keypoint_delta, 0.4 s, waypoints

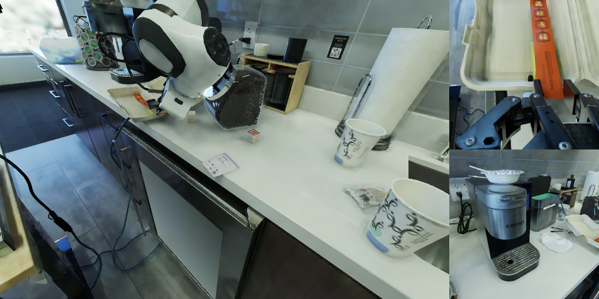R -190 255 576, -53 64 56, 74 2 67, 29. Camera 302, 4 57 82, 100 -7 0

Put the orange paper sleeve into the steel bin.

R498484501526505518484503480
